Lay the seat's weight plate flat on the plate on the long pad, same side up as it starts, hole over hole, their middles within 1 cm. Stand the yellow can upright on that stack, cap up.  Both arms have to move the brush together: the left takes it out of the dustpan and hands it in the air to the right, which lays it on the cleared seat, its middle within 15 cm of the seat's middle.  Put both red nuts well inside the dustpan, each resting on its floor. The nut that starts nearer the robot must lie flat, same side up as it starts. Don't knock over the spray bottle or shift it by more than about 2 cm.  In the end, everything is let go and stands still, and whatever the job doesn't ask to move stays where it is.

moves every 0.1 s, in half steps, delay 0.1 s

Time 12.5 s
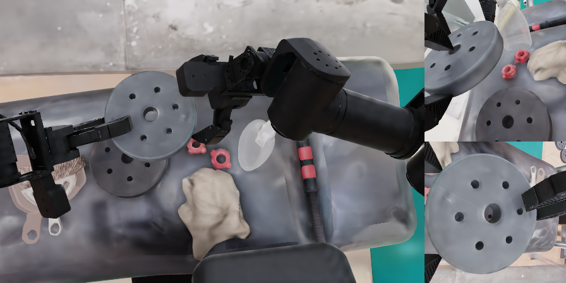C578 R487734317448585489479500598108e594686285 L458722309556572542419558508064e386658218

R500500500500500500500 L500500500500500500500
R500500500500500500500 L500500500500500500500
R498490512 L510478516509502493504
R500490512 L500498502500498498505
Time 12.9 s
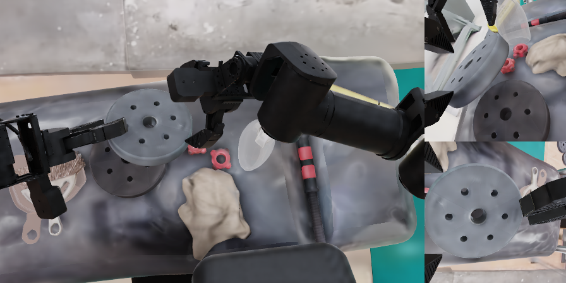C578 R485737316449585488478500598108e591686285 L457725309558570543421560508057e386658218

R501490506e499496504 L500496502500500500505
R500494500
L497498504
L498498502
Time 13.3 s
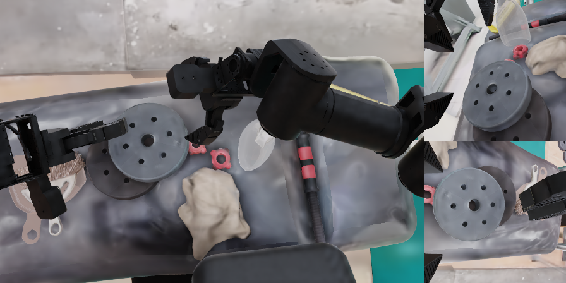C578 R486736317449585489478500598108e591686285 L457725309558570542421561508062e386658218

L498498502
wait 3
R500510498498500498500 L496510497498500502500
R501520496499502496500 L493520495496500501500
R499526492499502494500 L491528495494500499500
R500528490 L493530493494500499500
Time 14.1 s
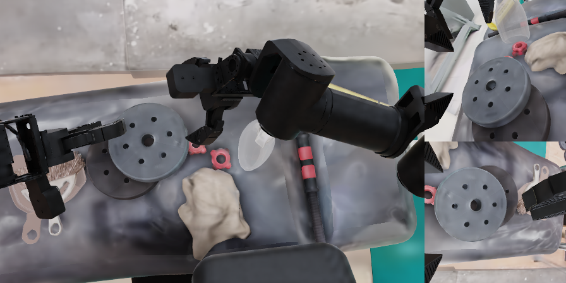C578 R486738317451586489479501598108e590686285 L455727309557571541420560507062e386659218

R500528490499502496500 L493530491494500499500
R501530492497502493500 L493530491492502499500
R499528492497500493500 L491532493492502499500
R501526492499502494500 L492528497
